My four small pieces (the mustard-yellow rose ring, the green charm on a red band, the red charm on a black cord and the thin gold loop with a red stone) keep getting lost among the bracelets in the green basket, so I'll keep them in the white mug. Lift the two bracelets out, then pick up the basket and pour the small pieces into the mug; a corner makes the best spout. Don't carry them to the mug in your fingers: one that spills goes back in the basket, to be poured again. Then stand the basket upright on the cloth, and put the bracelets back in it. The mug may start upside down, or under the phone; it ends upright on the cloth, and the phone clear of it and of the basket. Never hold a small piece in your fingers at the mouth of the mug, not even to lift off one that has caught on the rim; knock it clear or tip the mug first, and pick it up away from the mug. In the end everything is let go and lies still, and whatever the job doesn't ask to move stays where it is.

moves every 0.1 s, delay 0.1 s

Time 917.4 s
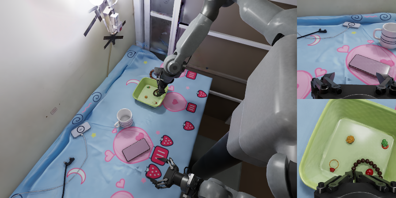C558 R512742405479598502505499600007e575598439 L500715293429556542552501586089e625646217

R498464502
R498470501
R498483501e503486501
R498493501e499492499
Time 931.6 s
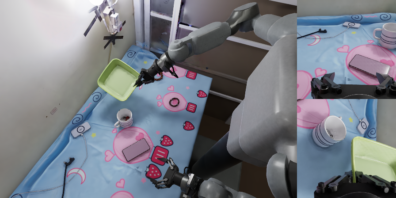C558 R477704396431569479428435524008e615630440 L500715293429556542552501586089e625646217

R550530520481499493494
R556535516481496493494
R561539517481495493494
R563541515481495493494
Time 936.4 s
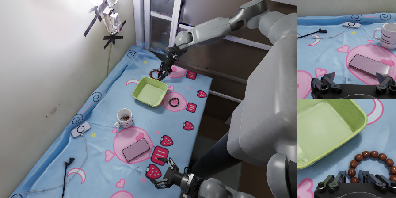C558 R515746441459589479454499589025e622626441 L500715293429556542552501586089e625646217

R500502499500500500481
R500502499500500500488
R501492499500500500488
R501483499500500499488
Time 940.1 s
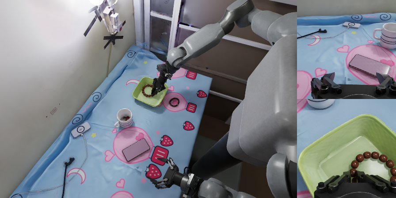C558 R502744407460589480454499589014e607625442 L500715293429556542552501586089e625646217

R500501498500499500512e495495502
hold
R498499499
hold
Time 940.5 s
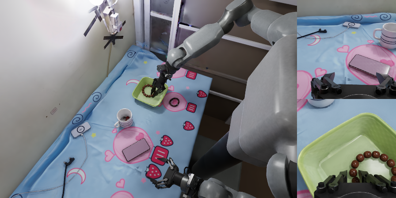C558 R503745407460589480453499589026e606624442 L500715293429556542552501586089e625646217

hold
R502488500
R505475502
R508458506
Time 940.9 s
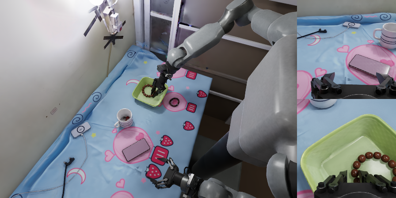C558 R503742406460589479453500588026e607622443 L500715293429556542552501586089e625646217

R511447509
R527458507500500501500e532463509
R543473504500499501500e539464506
R560496503501498499500
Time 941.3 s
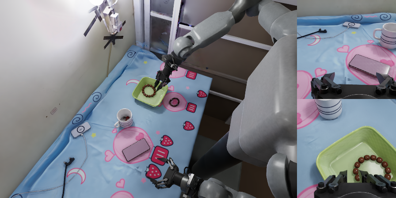C558 R510726406460589478452500588026e617612446 L500715293429556542552501586089e625646217

R562506501501497500500
R561520500
R557527500500498498500
R542524499500498498494
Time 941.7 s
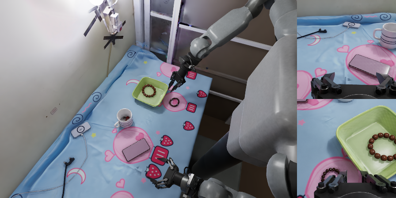C558 R531729406459588477448499586026e630604445 L500715293429556542552501586089e625646217

R530520500500499498494
R514510501
R507505502
R501501502
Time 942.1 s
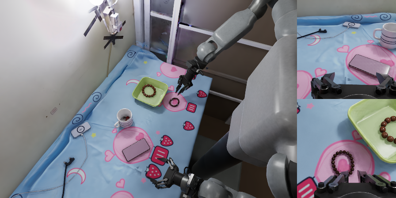C558 R541735405461589476447500585021e633603445 L500715293429556542552501586089e625646217

R501500502
R501500502
R501500502
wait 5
R494510497500502500500
R489520493500504500500
R488525487
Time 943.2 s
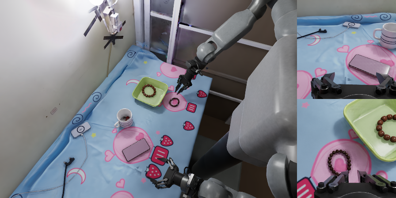C558 R540738406460589478449499586021e632604445 L500715293429556542552501586089e625646217

R490525486
R492518491
R495512493
R497505495500500500480
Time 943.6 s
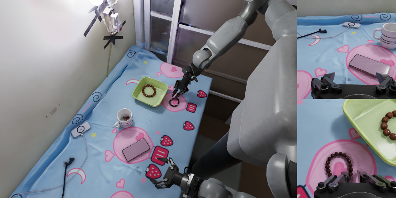C558 R536745403460589478450499587021e625611445 L500715293429556542552501586089e625646217

R499503496500500500480
R500502496499500500489
R500501496499500500494
R500493497499500500494
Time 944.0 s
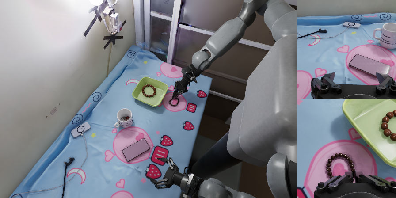C558 R536746403460589479451499587007e624611445 L500715293429556542552501586089e625646217

R501484497499500500494
R499476499
R497472501
R497473501
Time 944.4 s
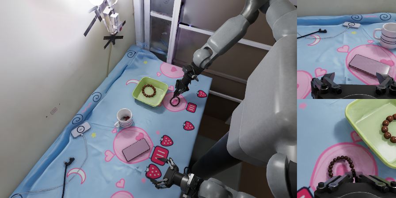C558 R537741402461589478450500587007e627609445 L500715293429556542552501586089e625646217

R498476501
R498486501
R498494501
R499498500
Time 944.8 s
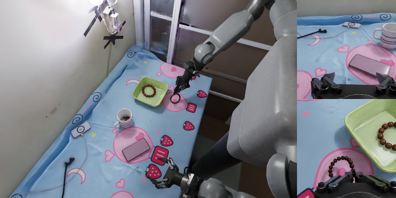C558 R536734402460589478451500587007e631605445 L500715293429556542552501586089e625646217

hold
R499499499
R499499500
R499499500
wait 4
R500486500500494500494
R501472499500488500494
R489460503501482501494
R481456504501477501494
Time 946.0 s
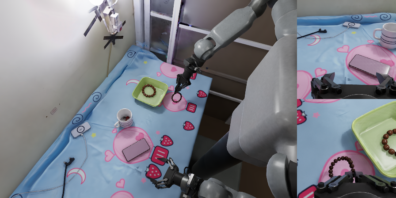C558 R537727400465589472440501580007e631603445 L500715293429556542552501586089e625646217

R456469505501475502494
R437485505501474502494
R426495498500473502494
R423498496500473502494
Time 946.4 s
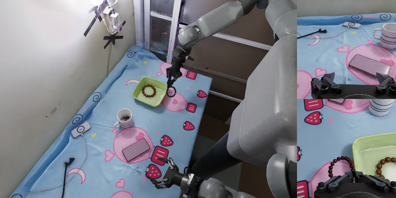C558 R522717402477589461415501552007e620606446 L500715293429556542552501586089e625646217

R436515496501479502494
R449529495501484502494
R476549495500491499494e450518484
R488560496e463520484
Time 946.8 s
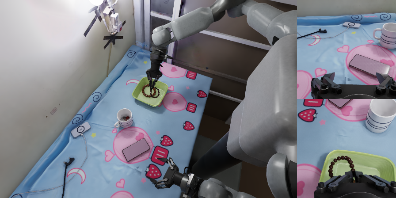C558 R499724401486589456404498528007e593614443 L500715293429556542552501586089e625646217

R500555498
R502543497
R501528497
R502519498
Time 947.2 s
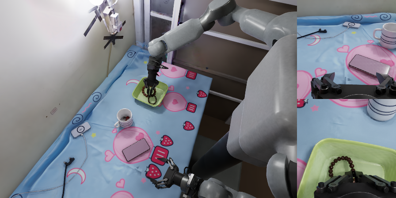C558 R497741401487589456404499526007e584621438 L500715293429556542552501586089e625646217

R501510499500500500514
R501506500501500500510
R502504500501500499508
R501502499
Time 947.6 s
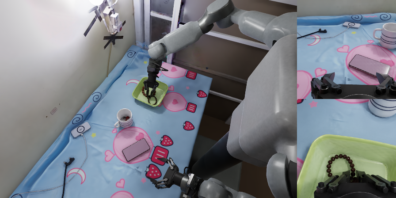C558 R497745401487589456404499526016e582623437 L500715293429556542552501586089e625646217

R501502499
R501502499
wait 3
R501487504
R502472507
R504453513
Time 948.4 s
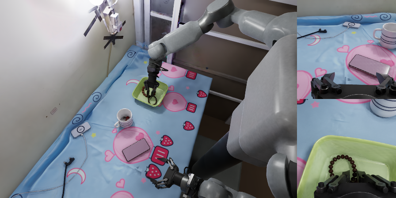C558 R498742401489589456403500526016e584621438 L500715293429556542552501586089e625646217

R507442517
R518443520
R528448521
R527463518
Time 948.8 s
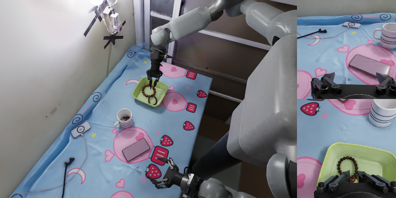C558 R504722406489589456403500525016e593611444 L500715293429556542552501586089e625646217

R519473515
R509486507e513488504
R503494504e505492502
R501498501
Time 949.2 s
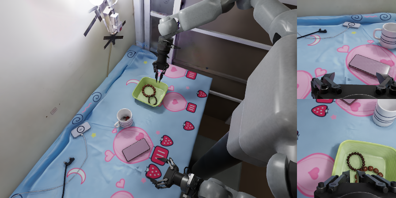C558 R510714410488589456404500526016e603605447 L500715293429556542552501586089e625646217

hold
hold
hold
hold
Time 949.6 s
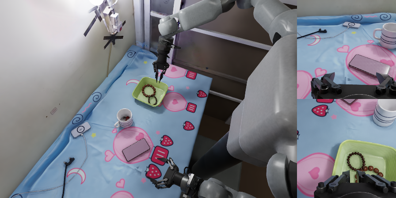C558 R511714410488589456404500526016e603605447 L500715293429556542552501586089e625646217

hold
hold
hold
hold
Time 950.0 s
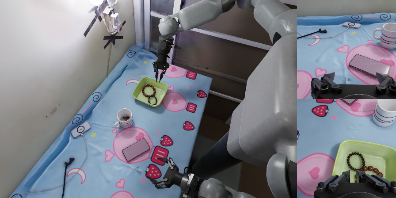C558 R511714410488589456404500526016e603605447 L500715293429556542552501586089e625646217

hold
hold
hold
hold
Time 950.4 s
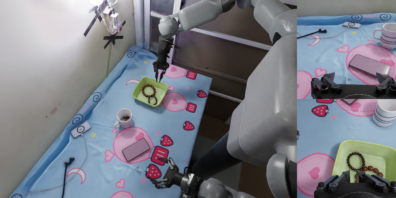C558 R511713410488589456404500526016e603605447 L500715293429556542552501586089e625646217

hold
hold
hold
hold
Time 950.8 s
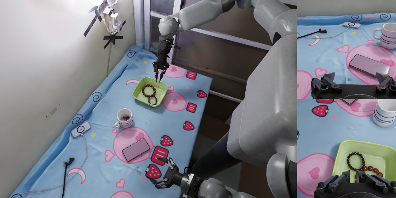C558 R511713410488589456404500526016e603605447 L500715293429556542552501586089e625646217

done
